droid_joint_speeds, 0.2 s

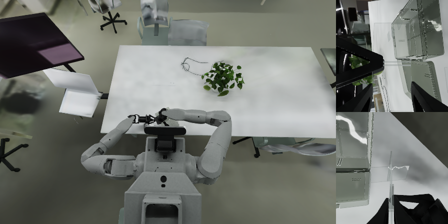R joints -63 -31 94 109 49 43 54, 399 96 133, -4 30 -95, -63 73 26, 6. L joints 4 55 -37 -102 -64 -49 -10, 420 129 119, 9 -95 -29, -3 29 -96, 47. Camera 1 -17 1339, 38 2 -92, 3 -100 -1

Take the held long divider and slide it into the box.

[-0.01, 0.00, 0.00, 0.00, 0.00, 0.00, 0.00, 1.00, -0.01, 0.01, 0.01, -0.02, 0.05, 0.04, 0.05, 0.51]
